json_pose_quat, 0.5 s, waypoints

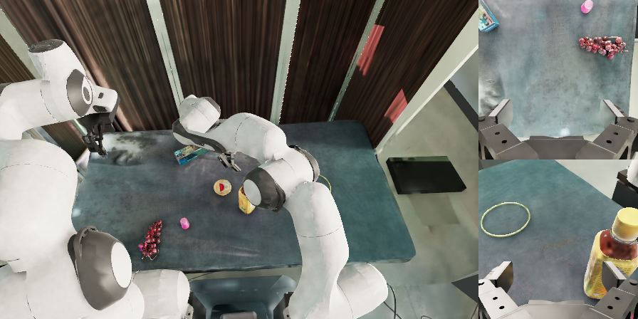R 512 -18 198, -40 -68 -62, -86 51 -1, 85. L 417 412 443, 0 0 -100, -100 -2 0, 85. Camera -113 -12 1111, 57 1 -82, 2 -100 -1
{"right": {"position": [0.512, -0.018, 0.198], "rotation": [0.378, 0.442, -0.782, 0.222], "gripper": 0.085}, "left": {"position": [0.417, 0.412, 0.443], "rotation": [0.003, 0.715, -0.699, 0.001], "gripper": 0.085}}

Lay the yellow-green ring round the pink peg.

{"right": {"position": [0.641, -0.141, 0.180], "rotation": [0.319, 0.600, -0.691, 0.247], "gripper": 0.081}, "left": {"rotation": [0.001, 0.716, -0.698, 0.002]}}
